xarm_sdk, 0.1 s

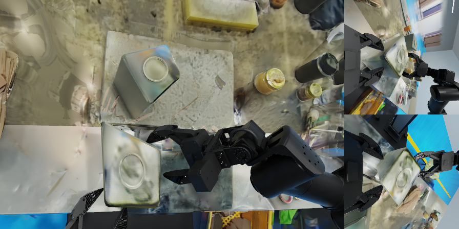R 338 43 201, -7 58 -81, 85 46 26, 92. L 250 146 210, 68 -59 -43, -67 -74 -5, 63. Camera 321 201 894, 18 -29 -94, -7 -96 29
right.set_servo_cartesian([337.8, 42.9, 200.8, 162.1, -31.6, 128.4])
right.set_gripper_position(850)
left.set_servo_cartesian([249.9, 145.7, 210.0, -173.0, -64.2, -48.5])
left.set_gripper_position(576)

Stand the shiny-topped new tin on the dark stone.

right.set_servo_cartesian([337.5, 37.7, 196.9, 161.7, -32.0, 128.5])
left.set_servo_cartesian([242.1, 137.3, 201.5, -174.8, -65.6, -45.4])
left.set_gripper_position(559)
